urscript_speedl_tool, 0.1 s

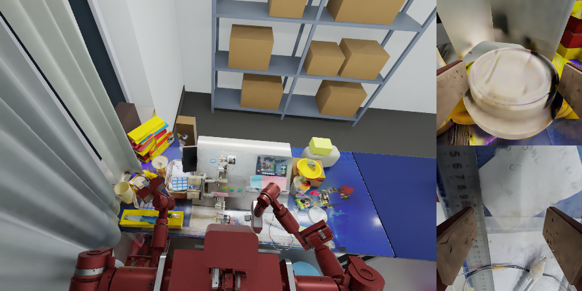R 219 1123 396, -1 100 0, 10 0 99, 49. L -415 1095 619, -71 33 62, 65 0 76, 69. Camera 1179, 2 77 64, 100 -3 0

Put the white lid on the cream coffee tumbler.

speedl(in_tool([0.000, 0.000, 0.000, 0.00, 0.00, 0.00]), a=5) # right
rq_move(90) # right
speedl(in_tool([0.003, 0.008, 0.000, 0.00, 0.00, 0.00]), a=5) # left
rq_move(85) # left
